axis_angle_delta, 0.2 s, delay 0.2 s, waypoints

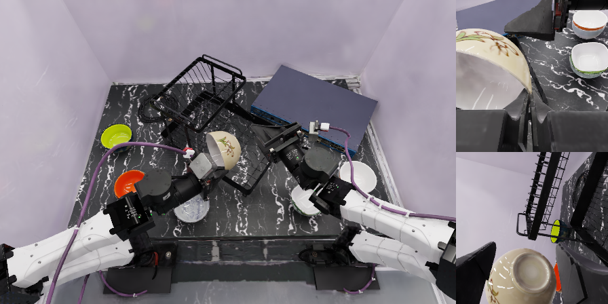R 272 -46 282, 88 47 2, 13 -20 -97, 67. L 169 47 263, 58 -81 -10, -82 -57 -8, 3. Camera -126 25 850, 51 2 -86, 0 -100 -2

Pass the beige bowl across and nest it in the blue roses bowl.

right position: 0.0 -4.0 -1.0; rotation: -0.94 -0.23 0.24 24.0; gripper: 4.5
left position: -2.0 3.0 -5.0; rotation: 0.93 0.36 -0.06 25.9; gripper: 0.0
